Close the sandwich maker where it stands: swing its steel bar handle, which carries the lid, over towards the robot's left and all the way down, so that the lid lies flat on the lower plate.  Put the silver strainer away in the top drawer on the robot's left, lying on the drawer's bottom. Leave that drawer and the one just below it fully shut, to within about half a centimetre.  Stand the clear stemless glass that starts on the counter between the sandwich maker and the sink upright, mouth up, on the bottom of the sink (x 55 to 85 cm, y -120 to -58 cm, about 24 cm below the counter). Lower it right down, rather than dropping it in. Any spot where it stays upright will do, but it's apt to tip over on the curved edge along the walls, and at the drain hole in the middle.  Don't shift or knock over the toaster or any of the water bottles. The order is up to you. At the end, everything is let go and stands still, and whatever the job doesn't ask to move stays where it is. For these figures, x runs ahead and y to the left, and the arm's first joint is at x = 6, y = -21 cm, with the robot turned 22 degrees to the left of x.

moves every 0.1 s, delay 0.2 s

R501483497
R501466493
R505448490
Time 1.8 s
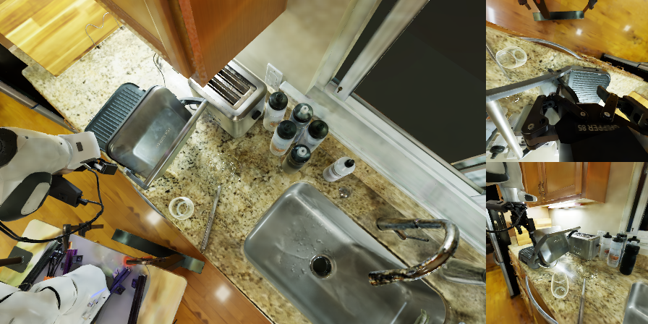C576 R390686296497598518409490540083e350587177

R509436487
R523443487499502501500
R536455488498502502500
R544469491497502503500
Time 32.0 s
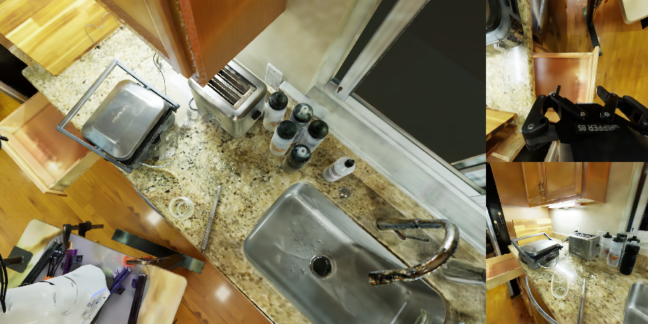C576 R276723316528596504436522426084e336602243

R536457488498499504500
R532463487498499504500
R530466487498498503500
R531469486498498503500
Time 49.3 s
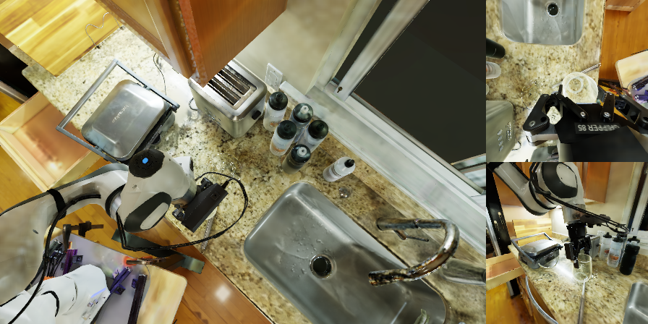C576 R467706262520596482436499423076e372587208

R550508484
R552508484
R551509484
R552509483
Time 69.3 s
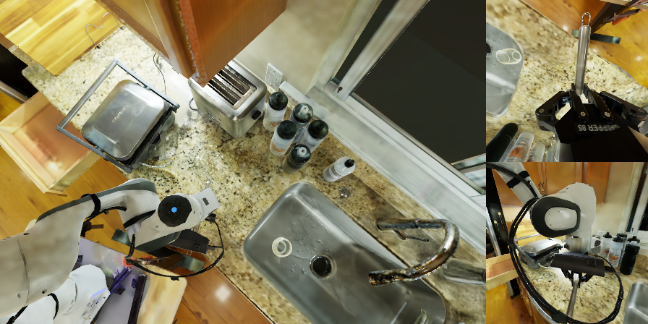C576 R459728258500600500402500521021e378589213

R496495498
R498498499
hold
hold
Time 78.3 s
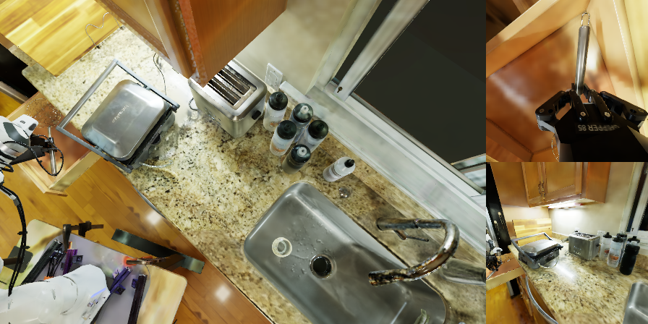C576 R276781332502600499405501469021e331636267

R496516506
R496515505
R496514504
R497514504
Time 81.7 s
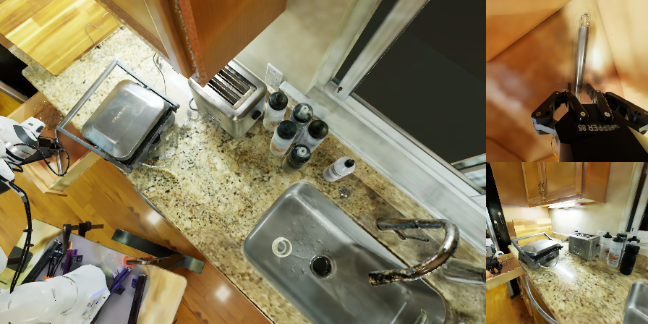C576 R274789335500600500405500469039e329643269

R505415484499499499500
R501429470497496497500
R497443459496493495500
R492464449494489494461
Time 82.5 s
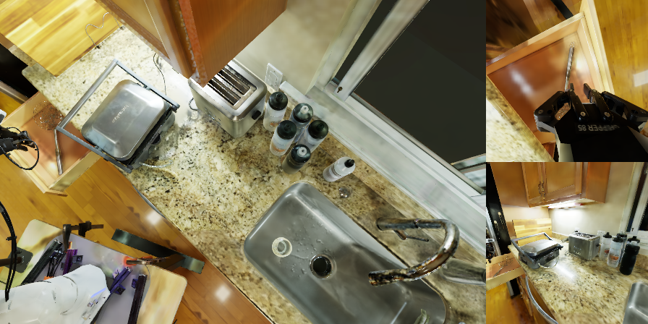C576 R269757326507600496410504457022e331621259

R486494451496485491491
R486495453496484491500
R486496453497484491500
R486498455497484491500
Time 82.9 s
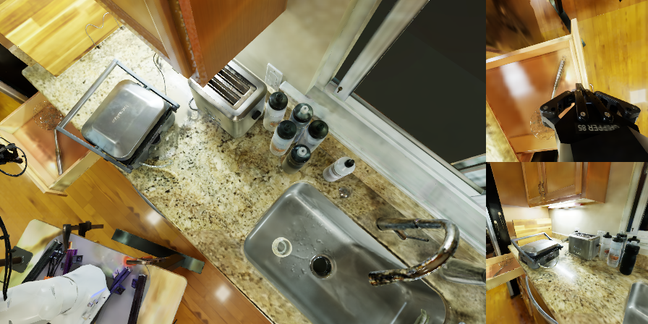C576 R262757311515598490418507443000e326620256

R489511463498486491500
R492524470500488492500
R495533477500491493500
R502541492502495494500
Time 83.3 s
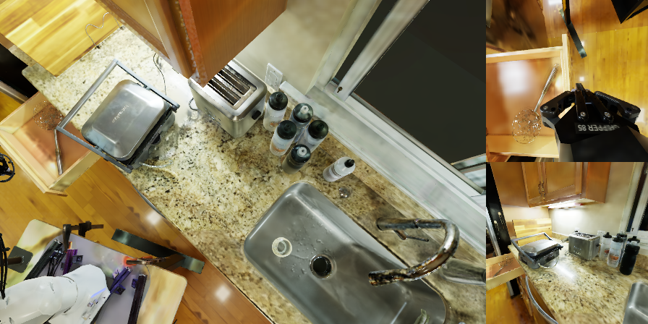C576 R257758298525596490429511431000e321621254

R508545506505498494500
R509541514506501495500
R510530521508502496500
R512519525509502496500
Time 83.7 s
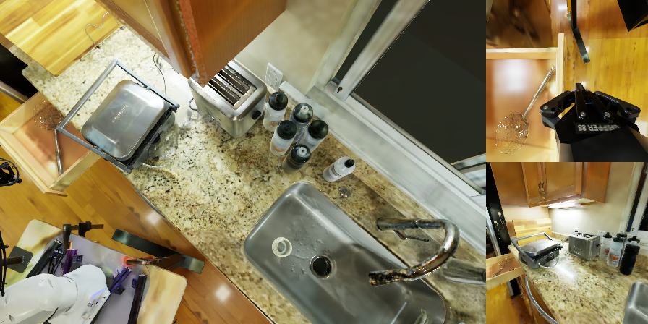C576 R259768294533594492436515425000e316626255

R517509531512502495500
R522505537514501494500
R529505542515501492500
R534505546516501492500
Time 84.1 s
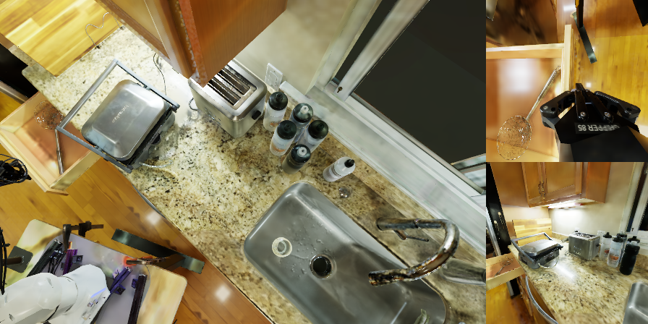C576 R264774299537593496437522426000e314630256

R535505548517500491500
R535504547518500491500
R534504546518500491500
R532504544518500492500
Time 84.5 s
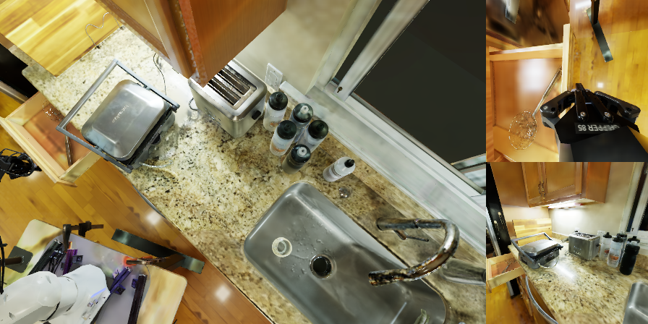C576 R273774310545589508440537429000e312631255

R531504543517500492500
R531504543517500492500
R531504543517499492500
R531504543517499492500
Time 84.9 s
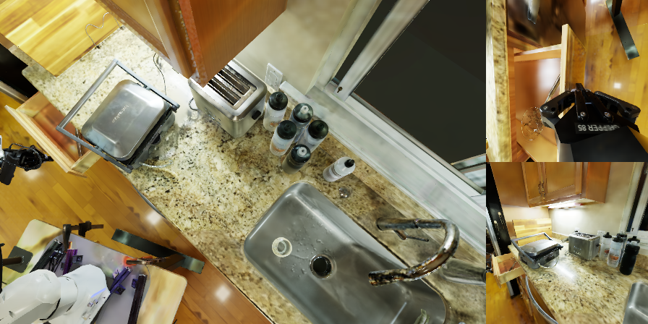C576 R284775322554582520446552434000e310633255

R532504544517499492500
R532504544518499493500
R531504543517499493500
R532504544517499493500
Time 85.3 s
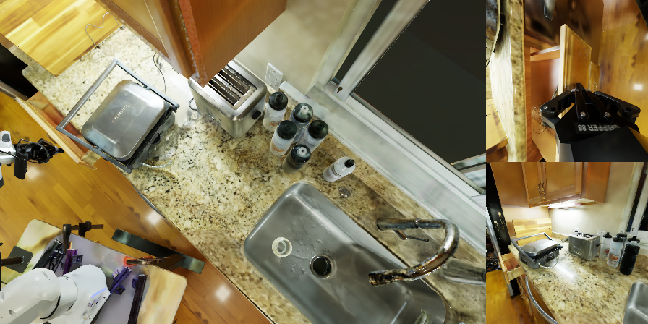C576 R293775333560573532452565441000e308637255

R532504544517499493500
R528503540515499493500
R523503535512499495500
R519502530509499498500
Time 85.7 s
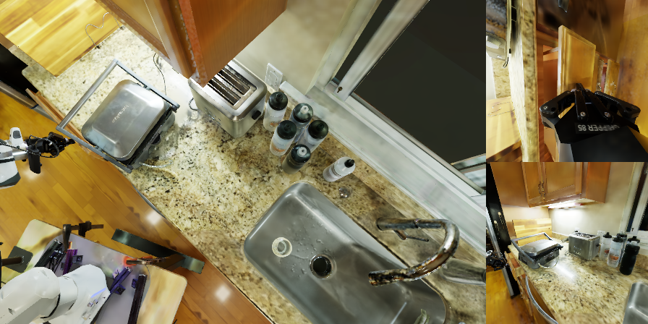C576 R303776344566563542459576450000e306642256

R515500526507499499500
R514500525505499501500
R509500519504499502500
R509500519504499502500
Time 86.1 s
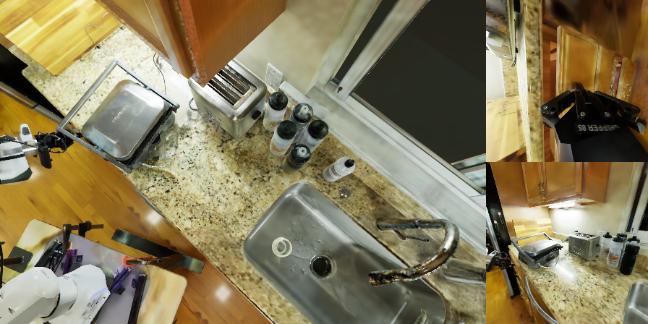C576 R310776351569557546463581454000e305646257

R508500519503499503500
R506500517503499503500
R506500516503499503500
R506500516502499502500
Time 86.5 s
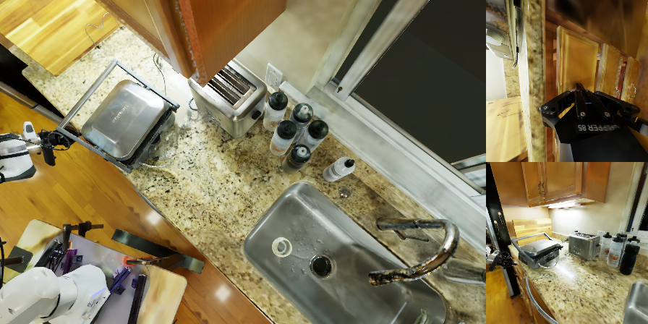C576 R313776354569556546463582456000e306648258

R506500516502499502500
R506500516502499502500
R505500515502498502500
R505500515502498502500
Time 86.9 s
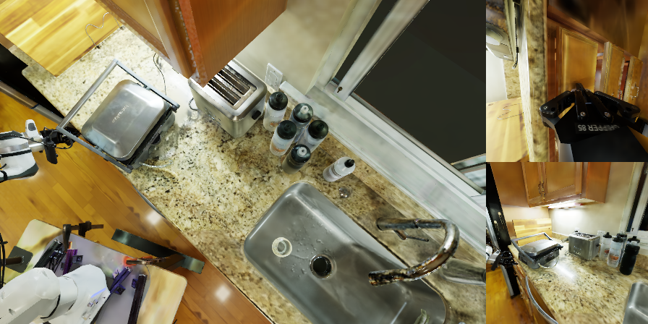C576 R315776356569556546463582457000e307648259

R505500515501498502500
R504500513501498502500
R503499512501498502500
R503499512
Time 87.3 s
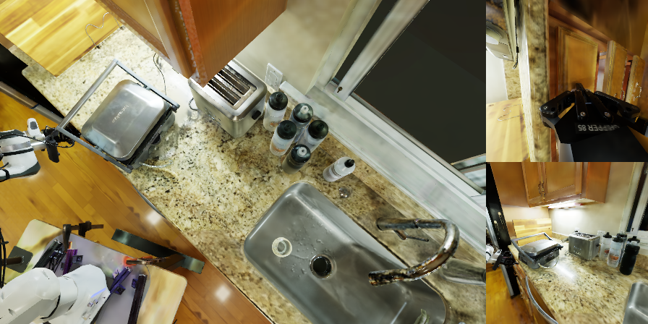C576 R316776358569556546463582457000e308649260

R503499512
R503499512
R503499512
R504499511
R505498510
R500500500500500500500
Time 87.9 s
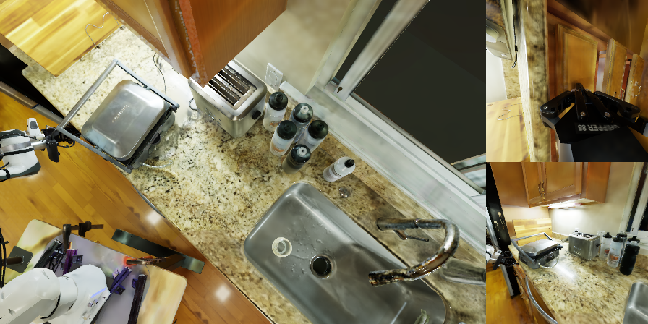C576 R315777358568556547462582457000e308649260

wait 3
R490506490
R480512481499500502500
R473516474
R470527470498499503500
R470536470499499504500
R475540473499500504500
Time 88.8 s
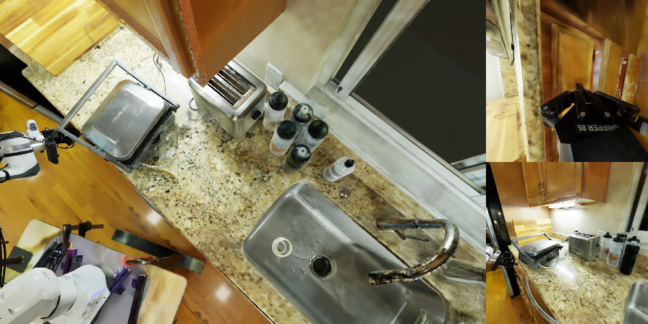C576 R312779356567558547462581455000e307650259

R481546480499501505500
R486550486499501506500
R489551490499501506500
R493553495499502506500
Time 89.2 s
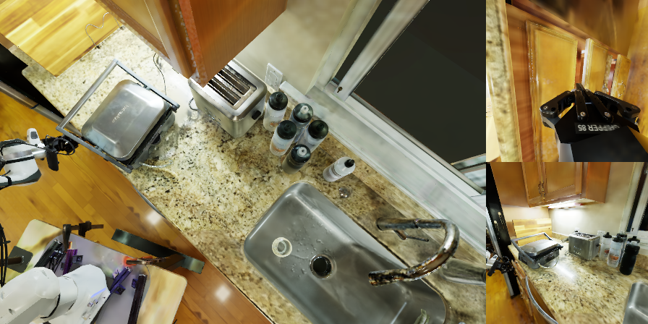C576 R307790350565560547462579452000e305656259

R497554499499502506500
R497548501499502506500
R500536505499502506500
R502525508499502505500
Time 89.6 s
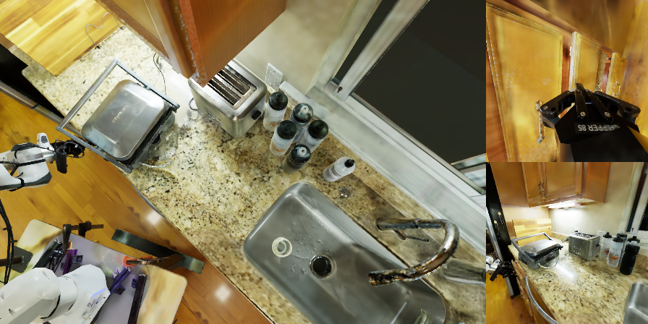C576 R308803350562563547460577450000e306666260

R504514511499502504500
R507507513500502503500
R509504514
R509503513
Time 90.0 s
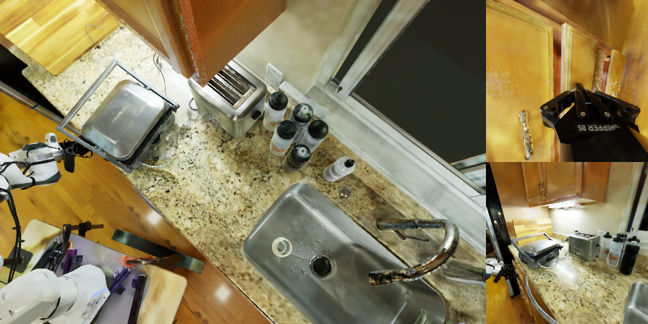C576 R310810353561565546457575450000e309673262

R508503511
R505503508
R504503506
R503503505
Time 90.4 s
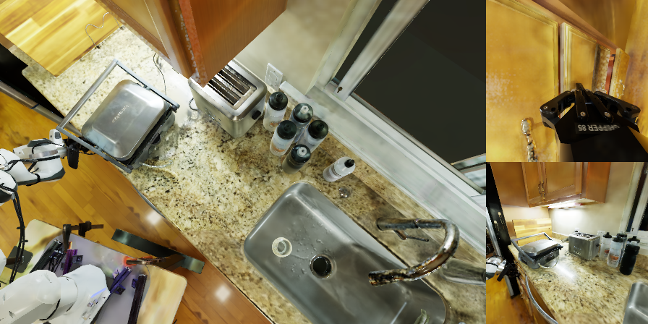C576 R314810357560565546456575451000e311674264

R502503505
R504503506
R506503508
R507502508
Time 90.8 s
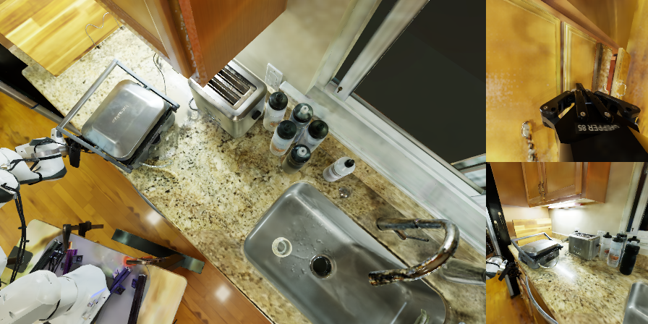C576 R315810359560566546456575450000e312675264

R507502507
R507501507
R507501507
R508501507
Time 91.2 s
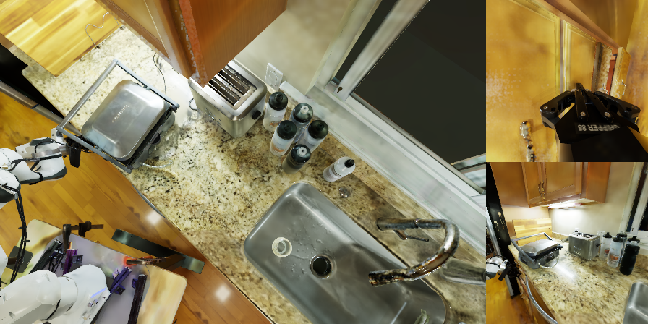C576 R314811359560566546456575450000e312675264

R508500507
R508500507
R508500507
R508500507
R508500507
R508500507
R508500507
R508500507
R500495498
R492489490
R483479480499501501500
R475469471
R469453461497502502540
R467440453495502504540
R477449457495503503540
R482446455494504504540
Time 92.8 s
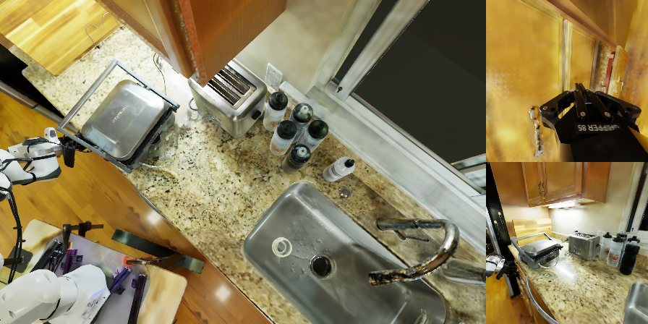C576 R309805357558566547457574449007e310669263

R486446454493505504540
R486447453492504504540
R485446453492504504540
R486449454492503504538
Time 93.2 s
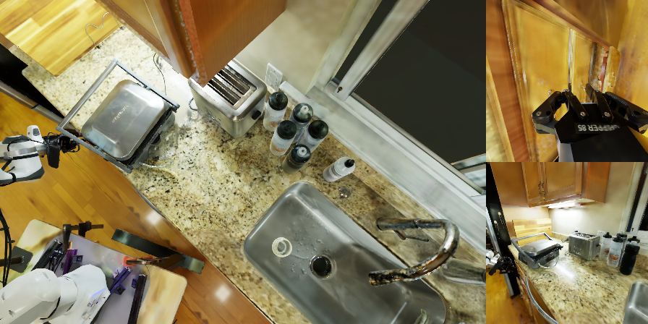C576 R302791353556570545454571447041e308654261

R488453455492503503529
R493467461493503502521
R497479466494503501512
R500489470495503500500
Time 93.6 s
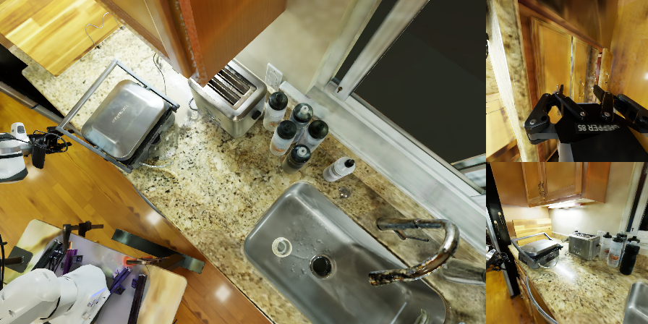C576 R298778348553574542451567445075e310641258

R501495473496502500500
R500497475496502500500
R498496477496502500500
R498494481497502500500
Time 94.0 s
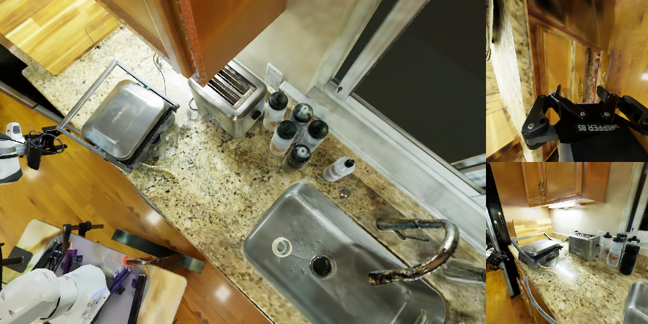C576 R298775345553575541450566444083e310636257

R498493487
R500495493
R501497498
hold
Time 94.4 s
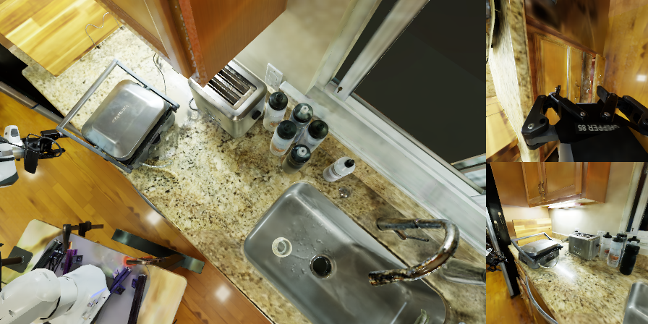C576 R297774340553576538449564443083e311634256

R500502502
R500503502
R499502503
R499502503
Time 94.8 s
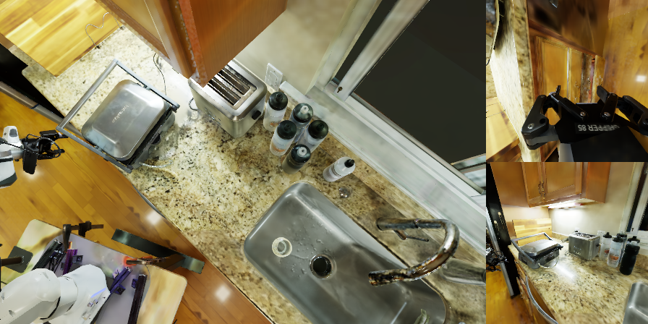C576 R297773339553576537449564443083e311633255

R499502503
R499502503
R500502503
R500503503
R499503502
R499503502
R498502502
R498502502
R499501502
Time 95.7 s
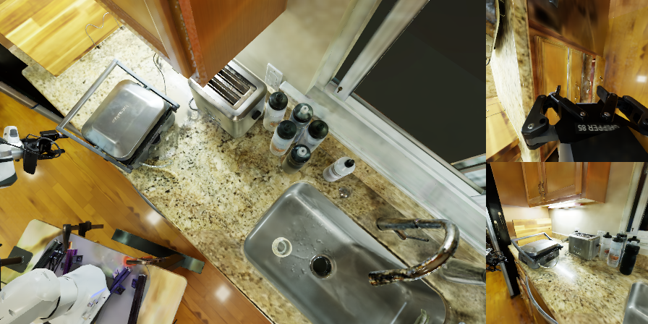C576 R298774339554576537449564443083e310633255

hold
hold
hold
hold
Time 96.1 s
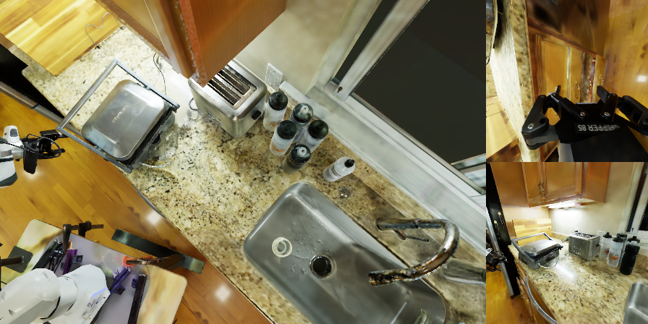C576 R297774340554576538449564443083e310634256

hold
hold
hold
hold
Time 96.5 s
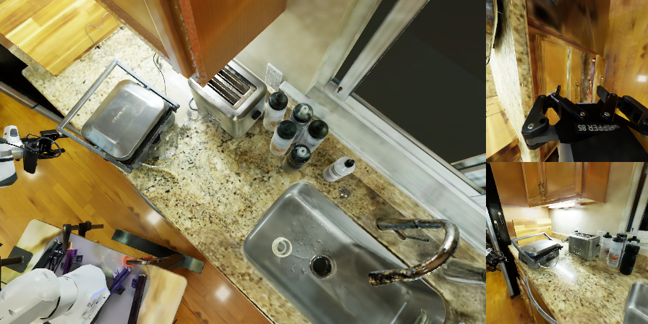C576 R297774340554576538449564443083e310634256

hold
hold
hold
hold
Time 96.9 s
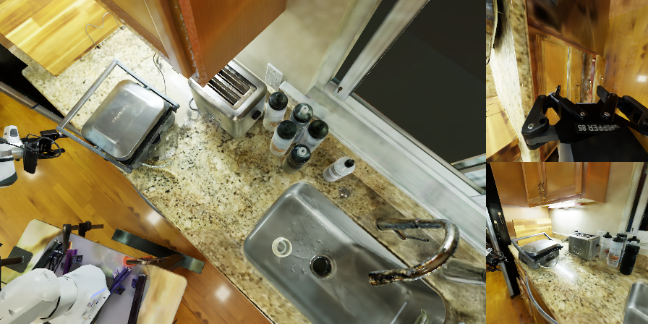C576 R297774340554576538449564443083e310634256

hold
hold
hold
hold
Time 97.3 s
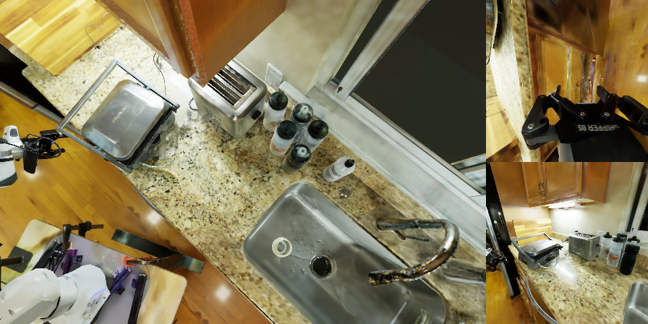C576 R297774340554576538449564443083e310634256

done
